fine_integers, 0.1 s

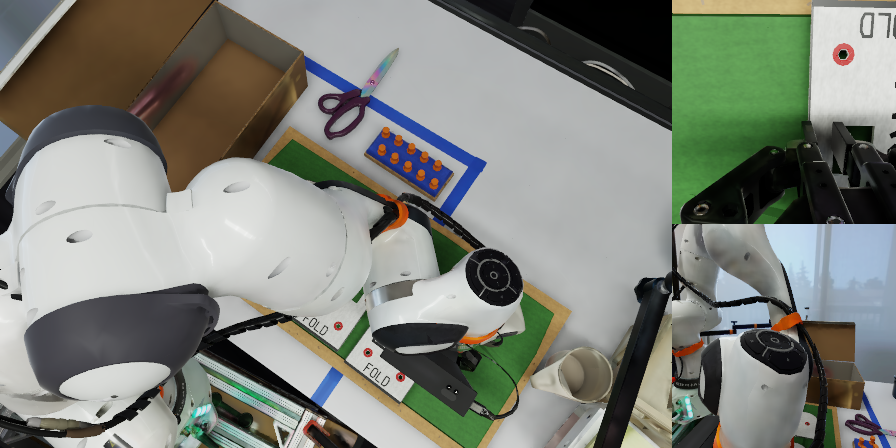R 253 -353 42, -21 4 -98, 17 99 0, 19. Camera 142 -297 1051, 22 17 -96, 45 -89 -5
25311,-35273,4233,-2459,-29187,-283,1870

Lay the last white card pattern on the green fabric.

25761,-35723,3900,-2289,-29369,-278,0
